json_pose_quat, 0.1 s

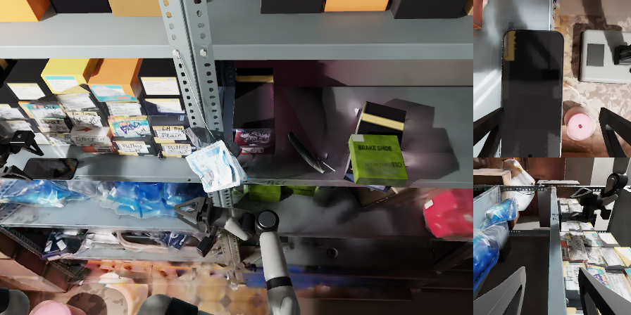R 419 -156 -22, 9 100 0, 0 0 100, 47. L 506 264 57, 1 -45 -89, -100 -5 1, 84. Base. Camera 22 -372 816, 57 7 -82, 7 -100 -4
{"right": {"position": [0.419, -0.156, -0.022], "rotation": [0.031, 0.030, 0.706, 0.707], "gripper": 0.047}, "left": {"position": [0.506, 0.264, 0.057], "rotation": [0.163, 0.706, -0.669, 0.165], "gripper": 0.084}, "base": [0.000, 0.000, 0.000]}

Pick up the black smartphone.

{"right": {"position": [0.420, -0.156, -0.022], "rotation": [0.031, 0.029, 0.707, 0.706], "gripper": 0.048}, "left": {"position": [0.519, 0.261, 0.044], "rotation": [0.164, 0.707, -0.669, 0.163]}}
